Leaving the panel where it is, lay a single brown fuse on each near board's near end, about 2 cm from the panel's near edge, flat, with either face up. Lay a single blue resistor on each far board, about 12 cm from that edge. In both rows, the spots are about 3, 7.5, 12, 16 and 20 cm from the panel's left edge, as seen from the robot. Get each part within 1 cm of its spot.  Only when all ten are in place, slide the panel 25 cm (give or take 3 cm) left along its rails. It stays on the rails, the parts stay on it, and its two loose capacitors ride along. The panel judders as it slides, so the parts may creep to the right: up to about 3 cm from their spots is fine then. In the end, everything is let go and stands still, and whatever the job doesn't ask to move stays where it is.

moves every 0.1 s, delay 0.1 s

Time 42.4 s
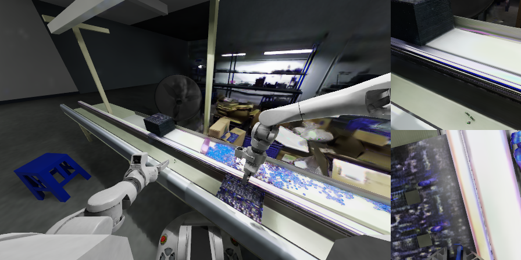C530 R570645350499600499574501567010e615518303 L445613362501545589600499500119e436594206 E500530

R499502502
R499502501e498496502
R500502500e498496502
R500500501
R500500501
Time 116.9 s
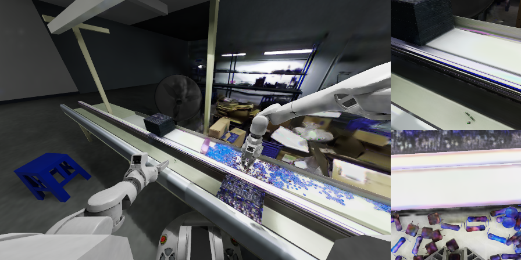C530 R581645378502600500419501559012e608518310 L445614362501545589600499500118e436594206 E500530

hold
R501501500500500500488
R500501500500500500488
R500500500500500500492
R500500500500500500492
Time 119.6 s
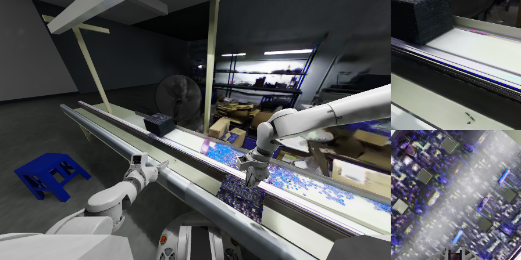C530 R568637337500600500494500600008e623513292 L445614362501545589600499500118e436594206 E500530

R491503461499519500492
R492505459498519500492
R494507460498517500493
R497507472498511499492
R497509478498508500492e499498502
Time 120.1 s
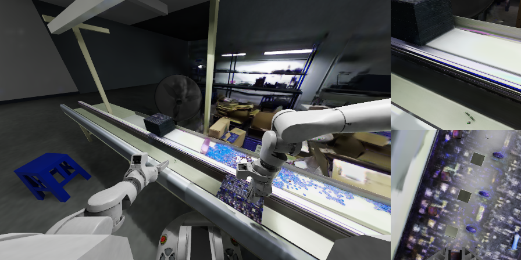C530 R563637321500600500526500597008e625523290 L445614362501545589600499500118e436594206 E500530

R496510483499509500493e499493503
R492506494501508501493
R493506495501506501493
R495504493500504501493
R497505495e498491503
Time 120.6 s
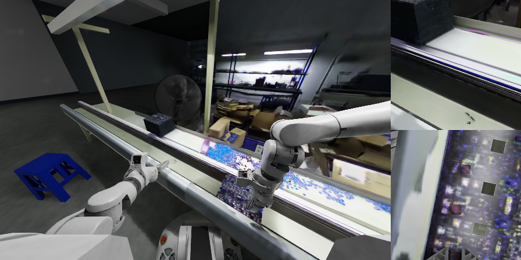C530 R562641314500600499538500593008e624523290 L445614362501545589600499500118e436594206 E500530

R497507497e497489505
R496503507
R497504505
R497505501
R498506499
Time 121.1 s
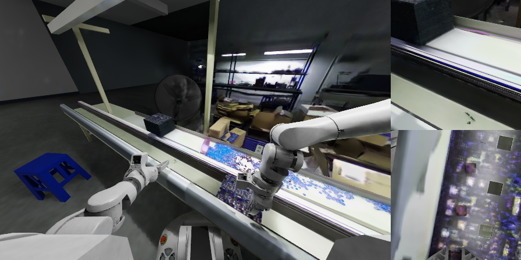C530 R562644313500600499538501592008e624521291 L445614362501545589600499500118e436594206 E500530

R498505500e497494505
R498504500e497492505
R497500505
R498500503
R498499502
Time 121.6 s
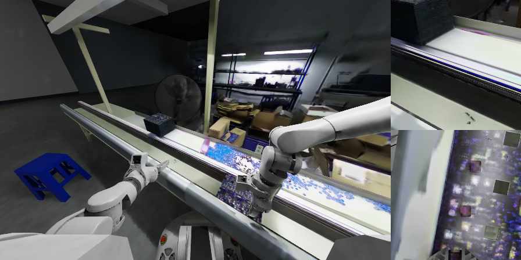C530 R562646312500600499538501592008e623520293 L445614362501545589600499500118e436594206 E500530

R497499502
R497499502
R498499502
R498499501
hold
hold
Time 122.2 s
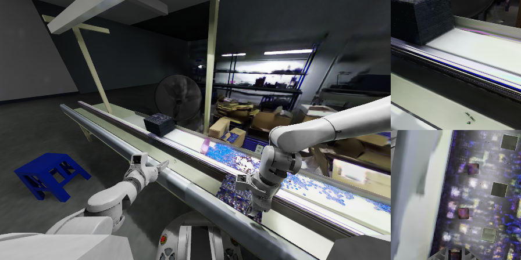C530 R561646313500600499539501592008e623520293 L445614362501545589600499500118e436594206 E500530

hold
hold
R500500500500500500514
R500500500500500500505
hold
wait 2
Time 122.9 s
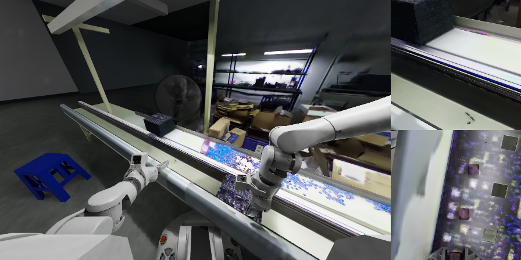C530 R561646313499600499539501592013e623519293 L445614362501545589600499500118e436594206 E500530

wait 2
R500498500
R500496500
R502486504500501500511
R503476507500502500511
R506480520500503499507e498484501
R510488530500504499500e495485506
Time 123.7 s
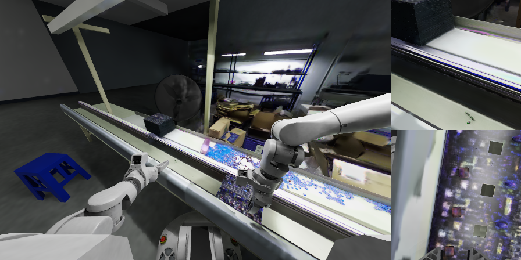C530 R561640316499600499541502591022e623517292 L445614362501545589600499500118e436594206 E500530

R511492534500504499500
R511495536501504500500
R511498537501504500500
R512500536500504500500
R507502521
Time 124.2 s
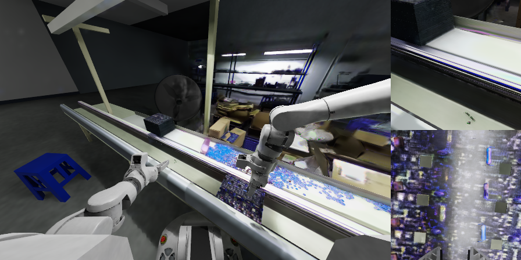C530 R566637333499600499548501588022e621512295 L445614362501545589600499500118e436594206 E500530

R506502520500503499500e493494509
R508502527500504499500e490494512
R510501534500504500500
R511501535500504500500
R510502535500504500500
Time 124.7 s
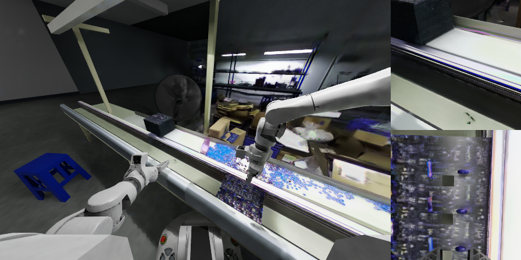C530 R570637347499600499554501584022e617511300 L445614362501545589600499500118e436594206 E500530

R511503534499504499500
R510503532499504499500
R508504527
R507504521500502500500
R505503517
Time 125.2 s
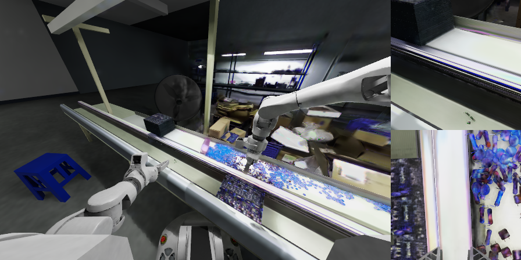C530 R575637363499600499559501581022e611512306 L445614362501545589600499500118e436594206 E500530

R504503514500502500500
R502503508
R502505504
R501507503
R502507504
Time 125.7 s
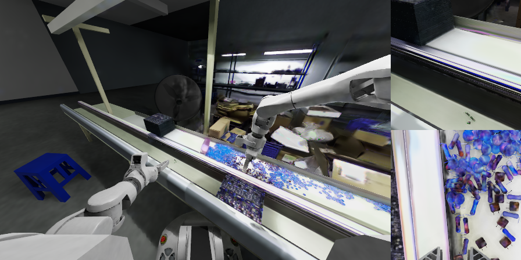C530 R576637369499600500561501579022e609513309 L445614362501545589600499500118e436594206 E500530

R502507503499501500500
R502506502
R501506502
R500506502
R500506502
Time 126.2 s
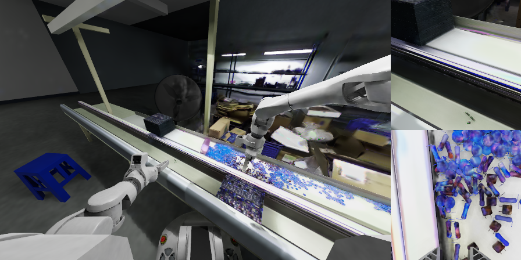C530 R577639371499600499562501578022e607514310 L445614362501545589600499500118e436594206 E500530

R500504500
R500503499
R500502498
R500502498
R500502499
R500502499
R500502498
hold
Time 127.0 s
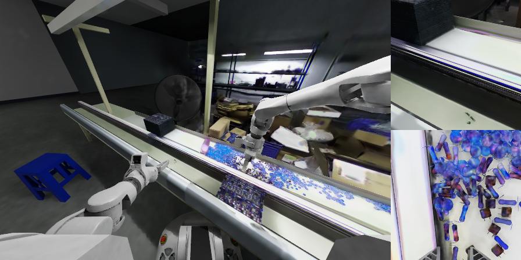C530 R577640372499600499562501578022e607515311 L445614362501545589600499500118e436594206 E500530

hold
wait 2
R501503500500500500487
R501506500500501500487
R500505500500501500493
R500504501
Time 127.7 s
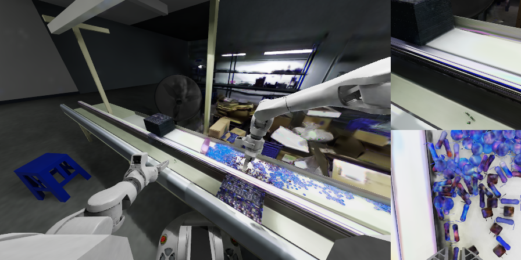C530 R577642371499600499562501578008e607516311 L445614362501545589600499500118e436594206 E500530

R499504501
R499504500
R499502500
hold
R499501501
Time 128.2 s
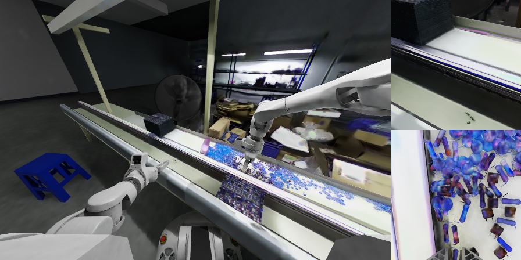C530 R577643371499600499562501578008e607517311 L445614362501545589600499500118e436594206 E500530

hold
R499501500
R499502500
R500502500
R500502500
R500502501
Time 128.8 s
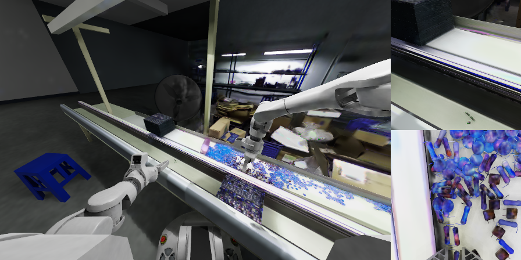C530 R577644371499600499563502578008e607517311 L445614362501545589600499500118e436594206 E500530

R500502501
R500502500
hold
hold
hold
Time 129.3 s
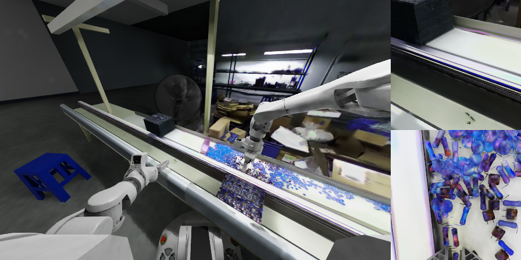C530 R577645372499600499563501578008e606518311 L445614362501545589600499500118e436594206 E500530

R500501500500500500491
R500501500500500500491
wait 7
R500496500
R500491500
R500484494500498500496
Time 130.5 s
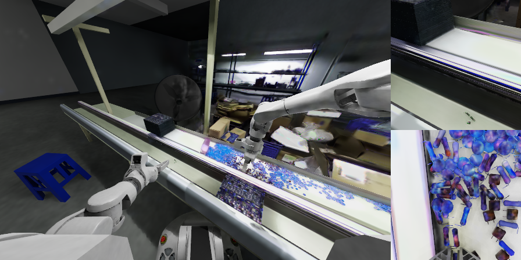C530 R577644372499600499563501578004e607517311 L445614362501545589600499500118e436594206 E500530

R500478487500497499496
R501482476500496499496
R501489469500496499496
R501493471500497500496
R500495471500497500496
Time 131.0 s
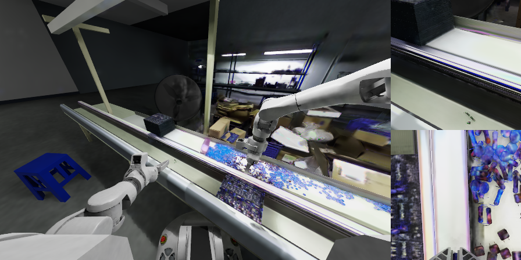C530 R575638361499600499558502582004e612512305 L445614362501545589600499500118e436594206 E500530

R500497467500496499496
R499498468500496499496
R499499468500496500496e515504481
R500500468500496500496e515505481
R500500471500497500496
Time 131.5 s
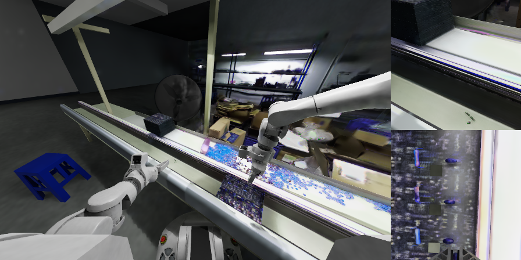C530 R574638345499600498552502586004e619512298 L445614362501545589600499500118e436594206 E500530

R502499484
R502504489500498499496
R502508489
R502509488500498499496
R501509488
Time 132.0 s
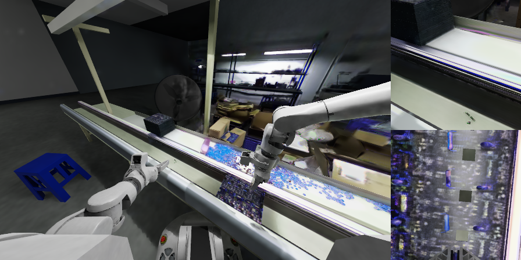C530 R573640337499600499548501587004e622513293 L445614362501545589600499500118e436594206 E500530

R501506493500498500496
R501506496e499497501
R500507498e498496503
R500504503
R502504503
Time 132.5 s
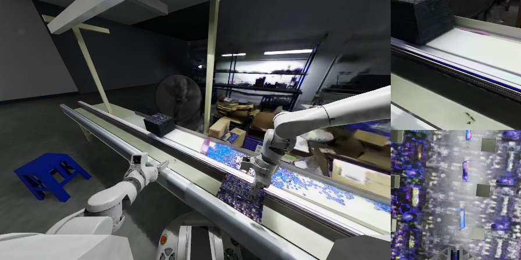C530 R573644334499600499547502588004e622514293 L445614362501545589600499500118e436594206 E500530

R502506500
R502506500
R502505500
R502503500
R502501500
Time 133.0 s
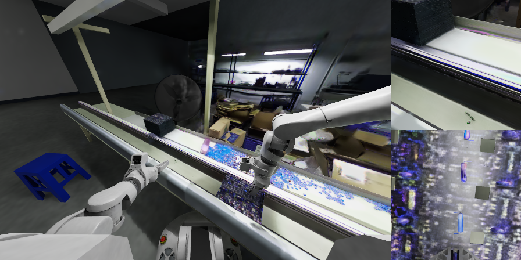C530 R573646334499600499547502588004e622515293 L445614362501545589600499500118e436594206 E500530

R502501501
R502501501
R502501500
R502500500
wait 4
R500500500500500500514
R500500500500500500506
hold
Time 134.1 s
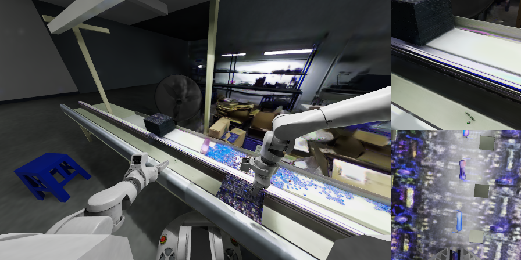C530 R574646334499600499547501588008e622515293 L445614362501545589600499500118e436594206 E500530

hold
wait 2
R500498500
R500496500
R501486504500495499514
R501477506500489499514
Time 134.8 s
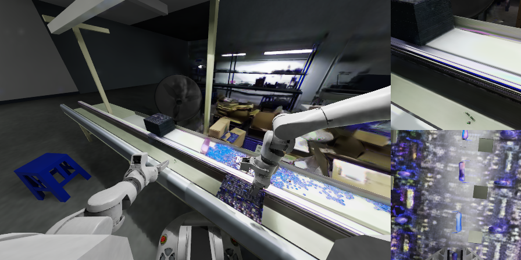C530 R573645335499600499546501589012e622514293 L445614362501545589600499500118e436594206 E500530

R502479518501484499509
R501484528501482499500
R500491533502481499500
R501495534502480499500
R500498533501480500500
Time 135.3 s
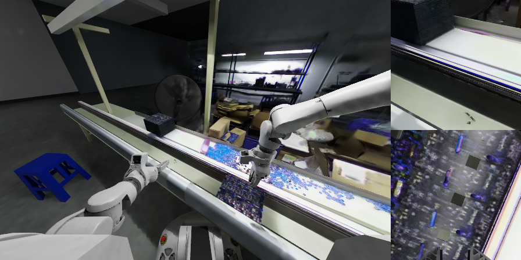C530 R575638345502600500517500598022e619506296 L445614362501545589600499500118e436594206 E500530

R499498533501480500500
R500499532500480499500
R500501530500481499500e492506512
R501503530500481499500e494510511
R500504528500481500500
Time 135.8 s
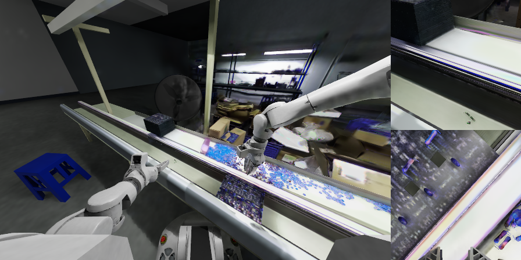C530 R576636363503600503482498598022e614504302 L445614362501545589600499500118e436594206 E500530

R499503529500480499500
R499502529500480499500
R499502530500480499500
R499502529500480500500
R499503529499480500500
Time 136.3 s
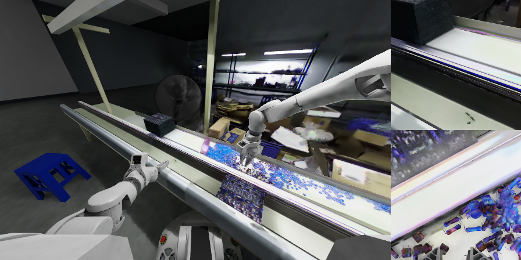C530 R576636379504600506449497586022e609508307 L445614362501545589600499500118e436594206 E500530

R500503527499481499500
R499504515499488499500
R498504511499490500500e494515507
R499503515500489500500e493517508
R501505513500490500500
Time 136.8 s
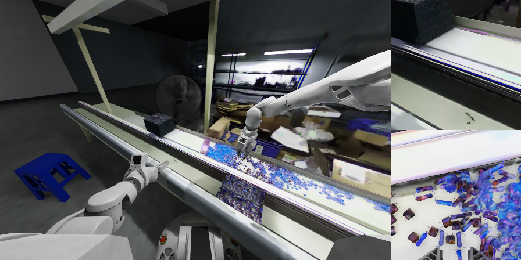C530 R576636390503600507428498569022e604514313 L445614362501545589600499500118e436594206 E500530

R499505510500492500500
R497505508500494500500
R497507506499495500500
R497507505499496500500
R497507503500497500500
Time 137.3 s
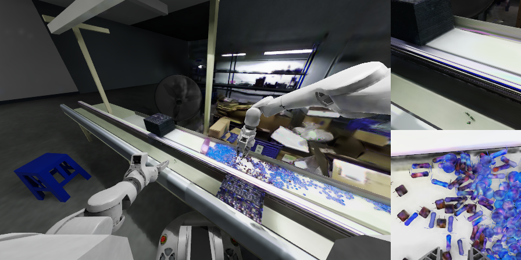C530 R577638395503600507420498561022e600520316 L445614362501545589600499500118e436594206 E500530

R497506503500497501500
R497505503500497501500
R498505504500497500500
R497504502
R496503501
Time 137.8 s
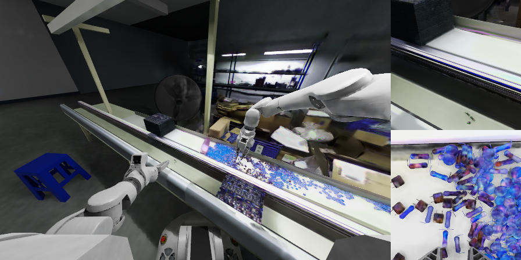C530 R577640397503600508418498557022e598522317 L445614362501545589600499500118e436594206 E500530

R497502500
R497502500
R497502500
R497501500
R498501500
hold
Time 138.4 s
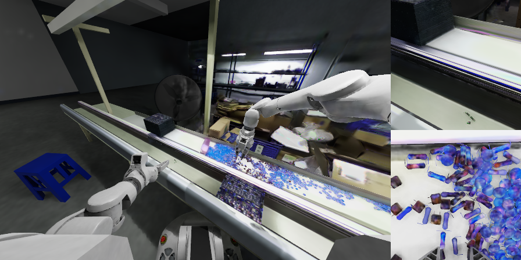C530 R577640397503600508418498557022e597523318 L445614362501545589600499500118e436594206 E500530

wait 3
R499503500500500500487
R499506500500500500487
R500505500500500500493
R501504500
R501505501
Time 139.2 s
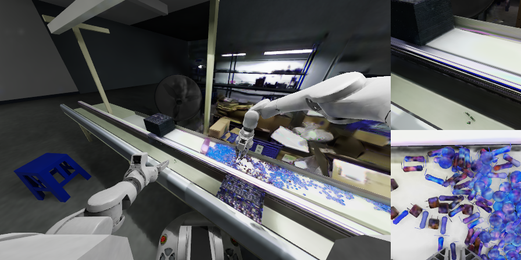C530 R576642397503600507417498556008e597524318 L445614362501545589600499500118e436594206 E500530

R501504501
R500502500
hold
R500501500
hold
R500502500
R500502500
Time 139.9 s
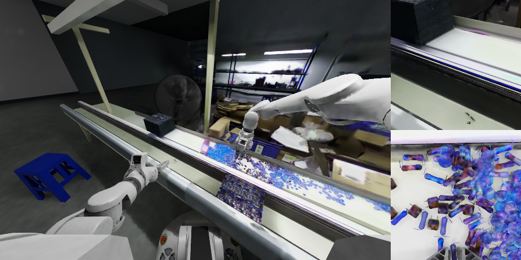C530 R576643397503600508417498556008e597525318 L445614362501545589600499500118e436594206 E500530

R500502500
R501502501
R501502501
R501502501
hold
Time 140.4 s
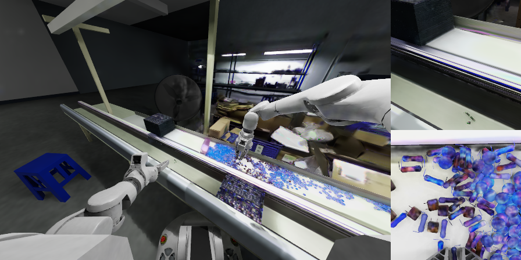C530 R576644397503600507417498556008e597526318 L445614362501545589600499500118e436594206 E500530

hold
R501501501
hold
R501500501500500500491
R500500501500500500491
hold
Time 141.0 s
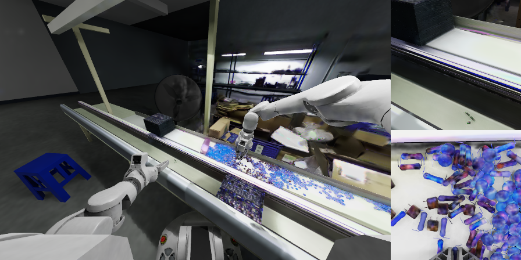C530 R576645398503600508417498556004e597526318 L445614362501545589600499500118e436594206 E500530

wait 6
R500495500
R500491500
R501483493500507500497
R501478487500514500497
R505481481501519500497
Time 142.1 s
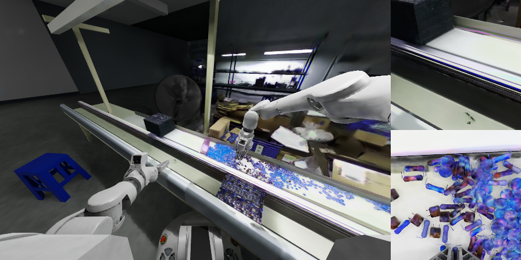C530 R576642394503600506421499561003e599522317 L445614362501545589600499500118e436594206 E500530

R505487476501520500497
R506492471501520500497
R506494471501520500497
R505495471501520500497
R505496471501520500497e519494481
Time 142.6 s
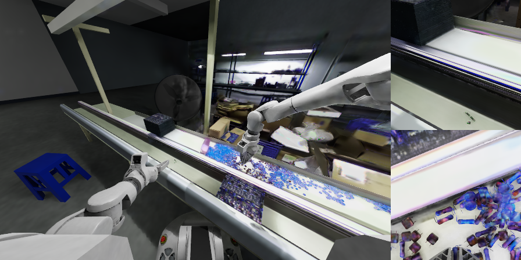C530 R578638380505600505445499584003e609512308 L445614362501545589600499500118e436594206 E500530

R505496470501519499497e518498481
R505497468501520500497
R504497469501520500497
R505498469501520500497
R506498469500520499497
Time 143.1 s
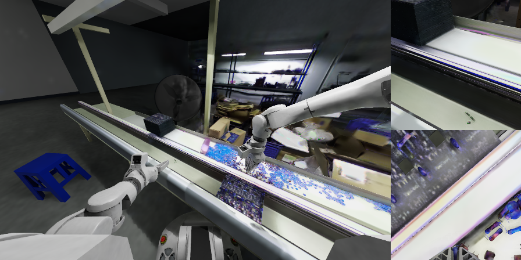C530 R579638364506600503476498597003e617510300 L445614362501545589600499500118e436594206 E500530

R506498468500520499497
R505497469501519500497
R505498468501519500497
R505498469500519500497
R506499467500519499497
